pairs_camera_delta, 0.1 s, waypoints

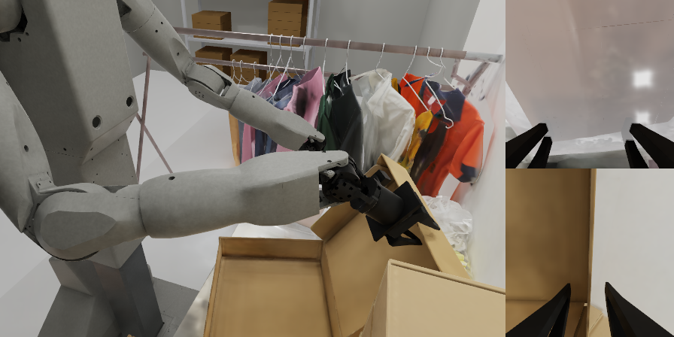R 317 117 611, 83 49 28, 56 -68 -48, 40. L 244 84 1290, 12 80 58, -85 -22 48, 71. Base. Camera 830, 0 -83 -56

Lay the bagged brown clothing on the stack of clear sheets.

R: position x=+0 y=+0 z=+0 rotation rx=+0.3 ry=+0.3 rz=-0.5 grip=-1 | L: position x=-3 y=-3 z=-2 rotation rx=-0.4 ry=-0.4 rz=+0.1 grip=+2 | base forward=+0 left=+0 turn_left=+0.0
